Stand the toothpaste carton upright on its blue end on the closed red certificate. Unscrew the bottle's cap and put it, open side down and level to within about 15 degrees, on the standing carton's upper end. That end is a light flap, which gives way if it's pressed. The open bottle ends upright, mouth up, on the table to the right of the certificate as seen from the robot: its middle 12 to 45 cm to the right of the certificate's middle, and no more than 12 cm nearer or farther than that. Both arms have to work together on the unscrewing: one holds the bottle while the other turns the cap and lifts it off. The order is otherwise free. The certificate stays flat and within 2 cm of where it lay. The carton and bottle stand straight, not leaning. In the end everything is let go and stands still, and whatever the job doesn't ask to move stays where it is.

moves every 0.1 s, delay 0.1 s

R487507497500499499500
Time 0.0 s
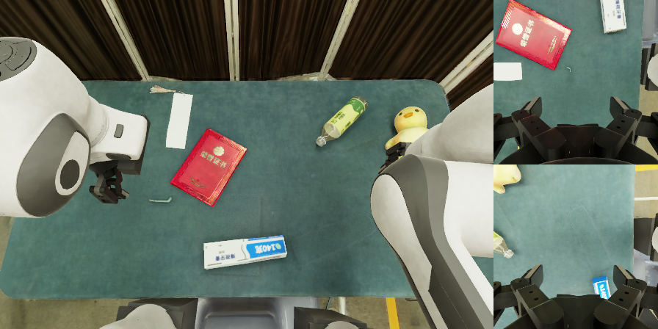C569 R569639285500600500491500400085e558554167 L441638298499600500493500400085e434554179

R475515494500498497500
R467520491500498496500
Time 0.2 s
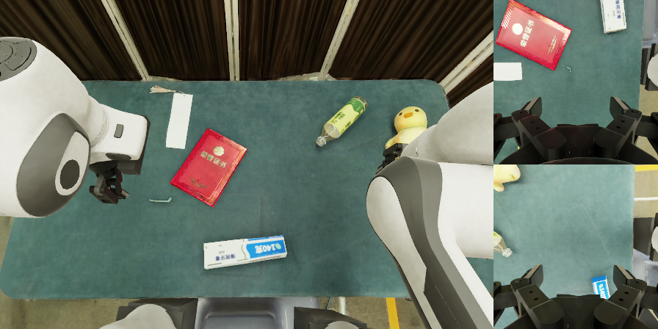C569 R564641284502600500493500400085e558554167 L441638298499600500493500400085e434554179

R482511495
R484509496501500499500
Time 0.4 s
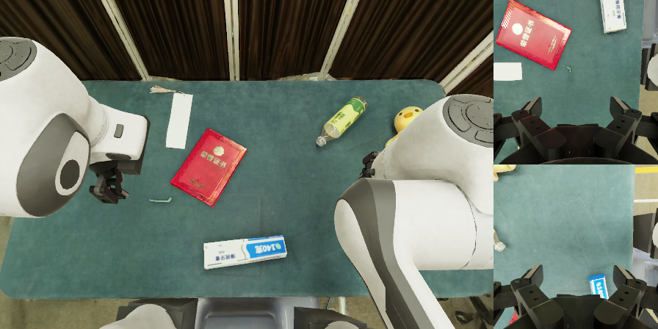C569 R558645283504600500494500400085e558555166 L441638298499600500493500400085e434554179

R478512495501499498500
R468519491500498497500
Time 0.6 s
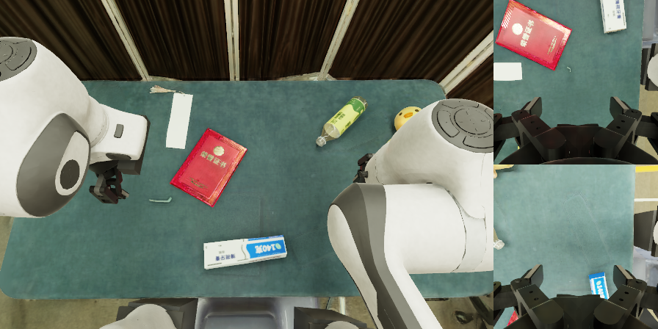C569 R554647282505600500495500400085e558555165 L441638298499600500493500400085e434554179

R481511495
R484509497500500498500
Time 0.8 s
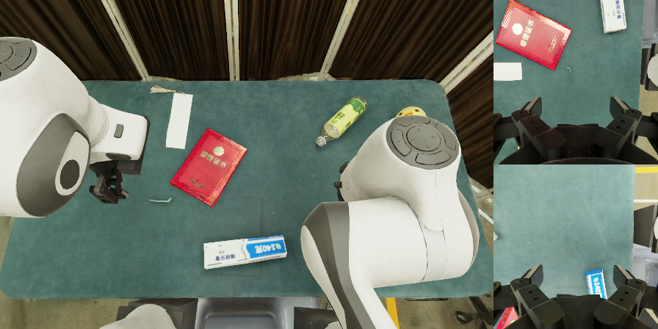C569 R549650280507600500496501400085e558555165 L441638298499600500493500400085e434554179

R478513496500499497500
R467520492500498497500
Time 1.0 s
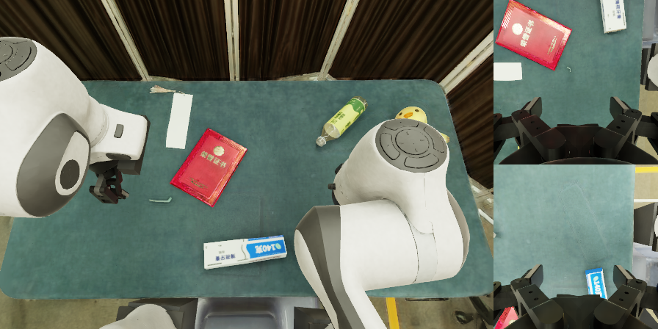C569 R545652279509600500497500400085e558555166 L441638298499600500493500400085e434554179

R468519493501498497500
R472517494500499497500
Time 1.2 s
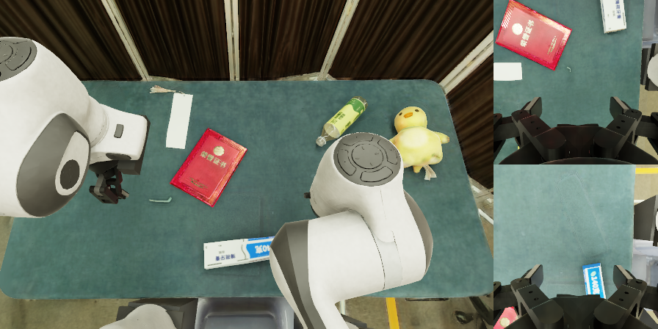C569 R538656277511599501498501400085e558554167 L441638298499600500493500400085e434554179

R470518493500499497500
R482511496
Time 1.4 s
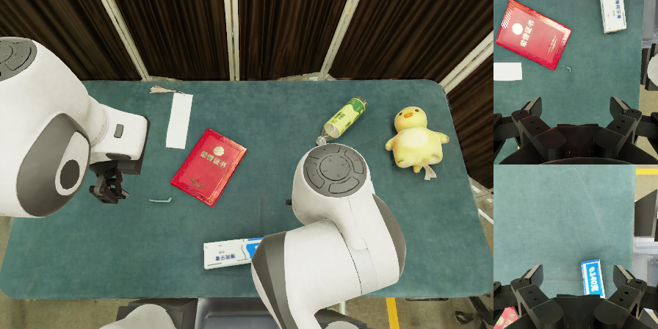C569 R532660276514599500499501400085e557553169 L441638298499600500493500400085e434554179

R482510497500499498500
R477513495500498498500
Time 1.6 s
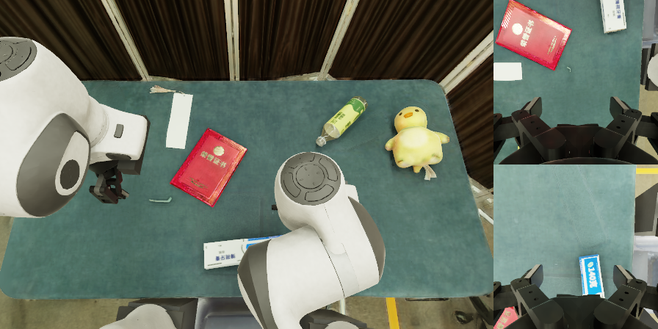C569 R530661275515599501500501400085e557552171 L441638298499600500493500400085e434554179

R467519492500498497500
R481511496
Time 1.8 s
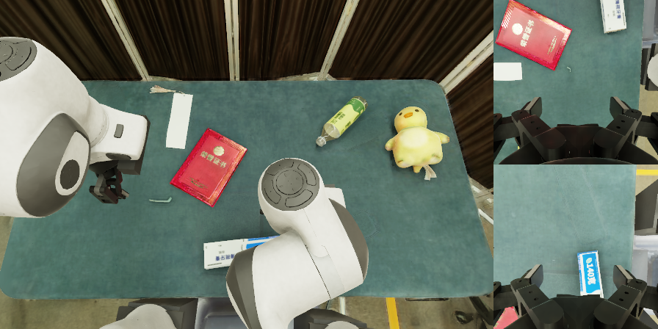C569 R522666273517599501502501400085e556551174 L441638298499600500493500400085e434554179

R483509497500500498500
R477513496500499498500
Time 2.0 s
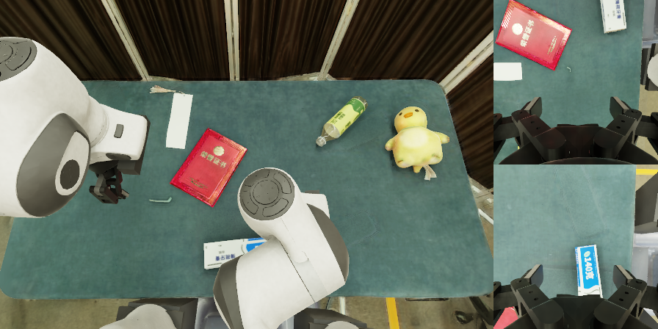C569 R520667273518598501502501400085e555550177 L441638298499600500493500400085e434554179

R467520492500498496500
R482511497
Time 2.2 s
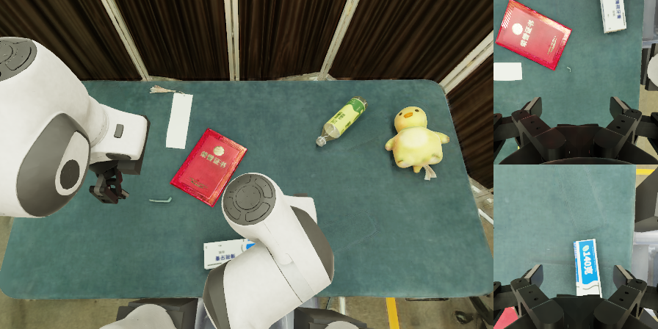C569 R513671270520598501504501400085e553549181 L441638298499600500493500400085e434554179

R484509498500499498500
R478512496500498498500
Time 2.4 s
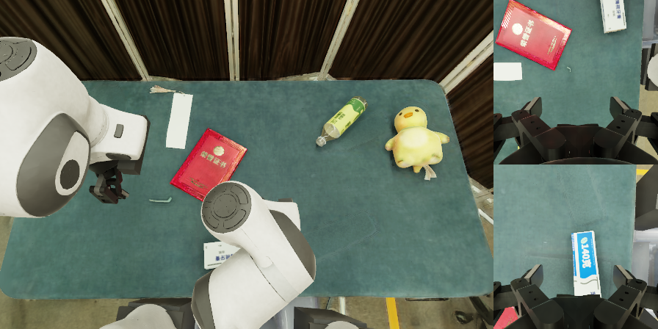C569 R511672271521598502504501400085e551548185 L441638298499600500493500400085e434554179

R467519491500498497500
R481511497
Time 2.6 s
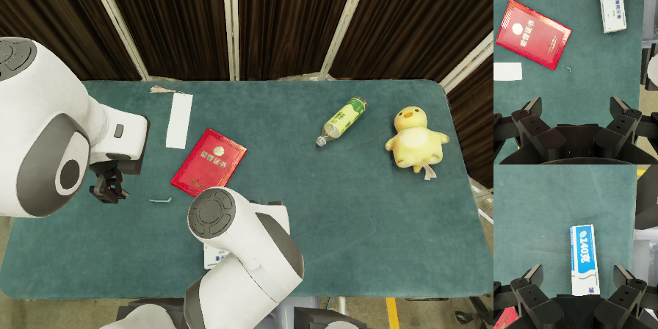C569 R503677268523597502506501400085e550548189 L441638298499600500493500400085e434554179

R485510499500500498500
R478513496500499497500
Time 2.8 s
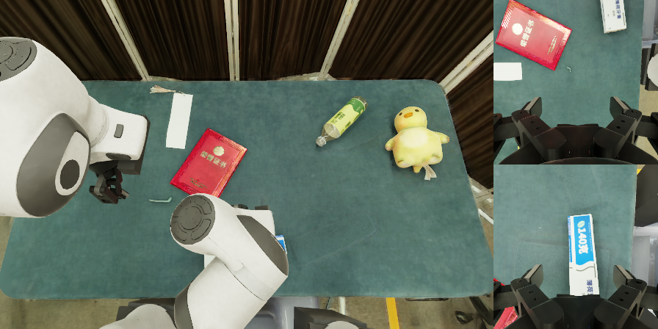C569 R502678268524597502506501400085e548547194 L441638298499600500493500400085e434554179

R466519491500498496500
R481511498
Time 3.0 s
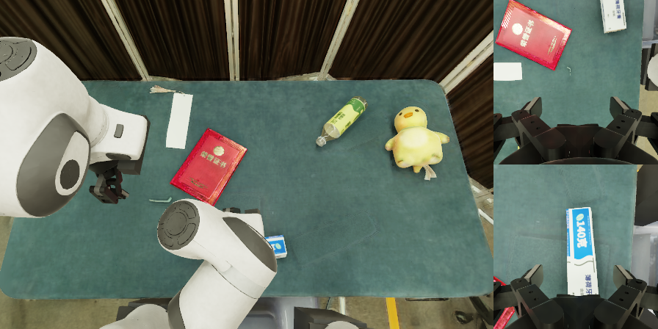C569 R494682265527596502508500400085e546547200 L441638298499600500493500400085e434554179

R485511500500499498500
R480515496501498498500
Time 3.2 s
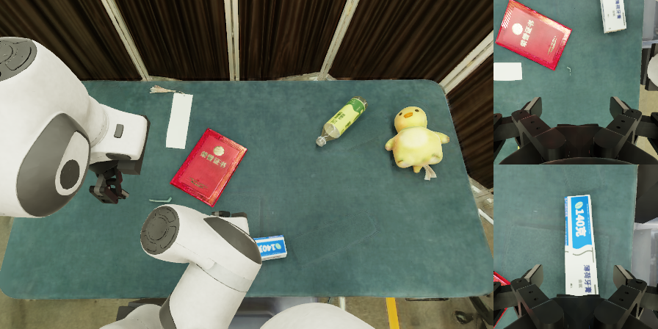C569 R492684266528596503508500400085e545548208 L441638298499600500493500400085e434554179

R471520491500498497500
R483513497
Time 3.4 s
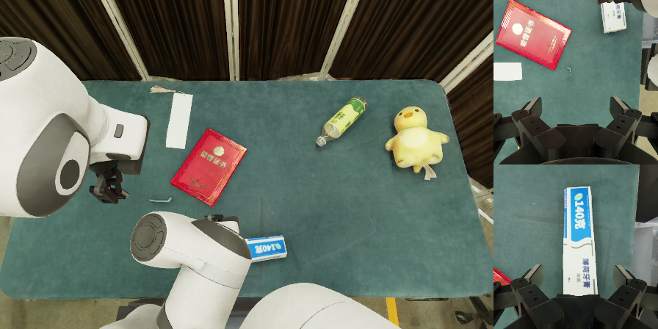C569 R486688263530595503510500401085e544549216 L441638298499600500493500400085e434554179

R493511502
R496513500501499498500
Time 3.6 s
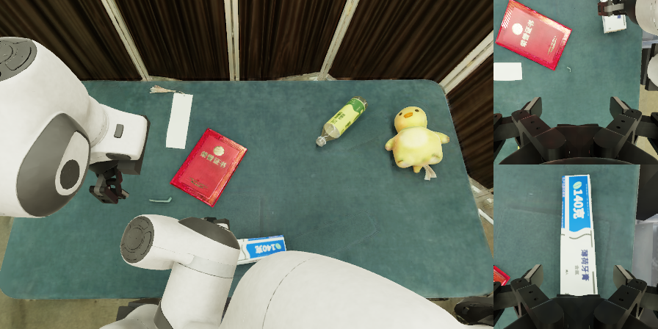C569 R484690264530595503510500401085e543550222 L441638298499600500493500400085e434554179

R496516497
R496513500
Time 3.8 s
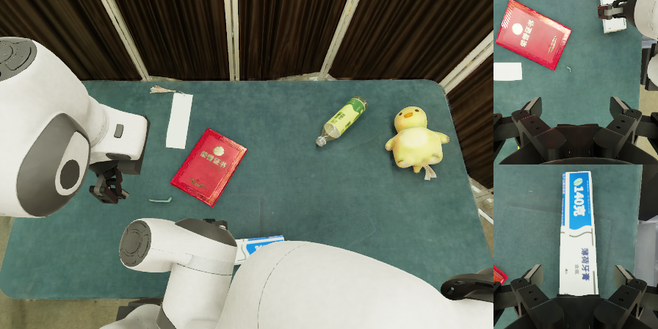C569 R483694262532595503511500401085e543551227 L441638298499600500493500400085e434554179

R497508502501499499500
R497507500
